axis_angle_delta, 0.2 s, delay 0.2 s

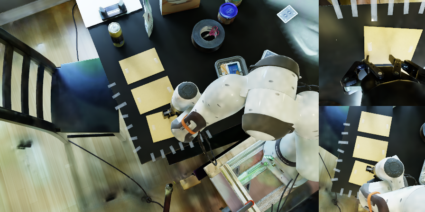R 385 268 10, 3 8 -100, 22 97 8, 74. Camera 152 485 1383, 22 -12 -97, -54 -84 -1

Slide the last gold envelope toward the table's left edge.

position: -0.3 -0.1 -0.1; rotation: -0.37 0.54 0.75 2.0; gripper: 7.4
